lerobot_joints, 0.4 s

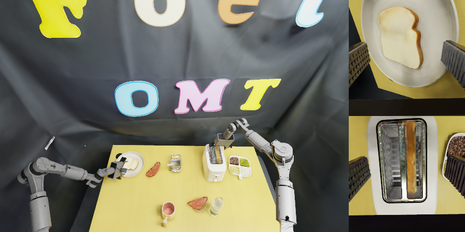R joints 3 57 -7 -45 106 67 28, 674 -348 238, 25 -1 -97, -3 -100 0, 80. L joints -7 47 43 -105 -24 29 -26, 605 304 90, 55 -16 -82, -79 21 -57, 79. Camera -51 -6 1287, 70 -3 -71, -1 -100 3
{"right_j1.pos": 3.5, "right_j2.pos": 57.3, "right_j3.pos": -6.7, "right_j4.pos": -45.4, "right_j5.pos": 105.8, "right_j6.pos": 67.5, "right_j7.pos": 27.7, "right_grip.pos": 99, "left_j1.pos": -7.3, "left_j2.pos": 47.4, "left_j3.pos": 43.1, "left_j4.pos": -105.1, "left_j5.pos": -24.0, "left_j6.pos": 29.4, "left_j7.pos": -25.8, "left_grip.pos": 97}

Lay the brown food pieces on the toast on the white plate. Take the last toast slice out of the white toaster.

{"right_j1.pos": 3.5, "right_j2.pos": 56.4, "right_j3.pos": -8.4, "right_j4.pos": -46.8, "right_j5.pos": 106.4, "right_j6.pos": 66.0, "right_j7.pos": 27.4, "right_grip.pos": 100, "left_j1.pos": -7.3, "left_j2.pos": 47.4, "left_j3.pos": 43.1, "left_j4.pos": -105.1, "left_j5.pos": -24.0, "left_j6.pos": 29.4, "left_j7.pos": -25.8, "left_grip.pos": 99}
